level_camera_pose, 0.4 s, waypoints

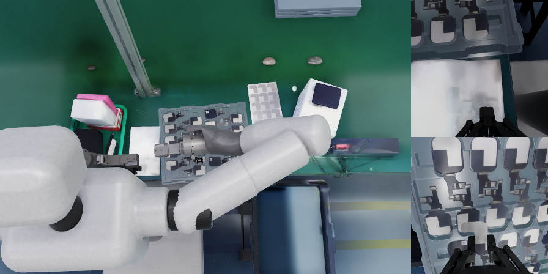R -33 1171 278, -2 99 16, -10 -16 98, 16. L -249 1231 228, 62 78 2, 3 0 -100, 0. Camera 1243, -1 96 27, 100 1 0
R492793320498599516490484598016 L438808307562578502503500400000

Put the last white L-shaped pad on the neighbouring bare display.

R508799315498598520491480598010
